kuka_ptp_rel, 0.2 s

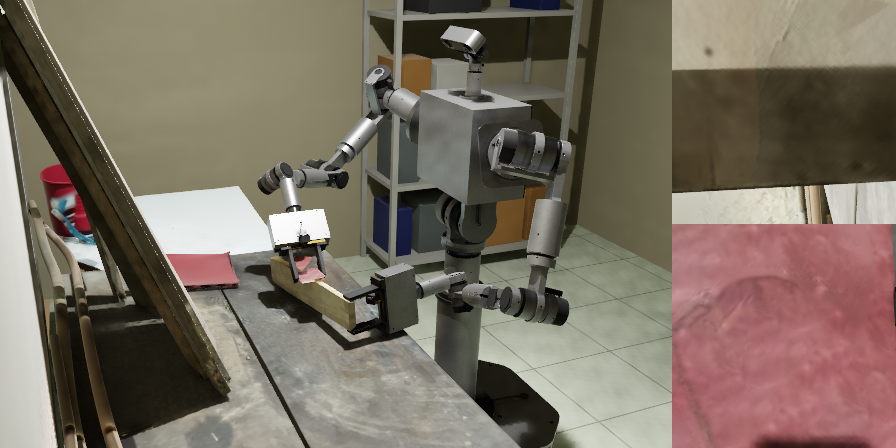R joints 156 -103 -86 -46 45 77 -56, 437 116 106, 2 73 -68, 100 -5 -3, 58. L joints 72 80 -11 -91 62 105 -18, 392 298 78, 98 18 -7, -8 8 -99, 72. Camera 934 1677 834, -32 -88 -34, -94 34 0

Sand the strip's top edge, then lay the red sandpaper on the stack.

R: PTP_REL {A1 -0.26, A2 0.50, A3 -2.93, A4 0.64, A5 4.17, A6 -3.29, A7 -0.17}
R: GRIP(54.7)
L: GRIP(30.7)
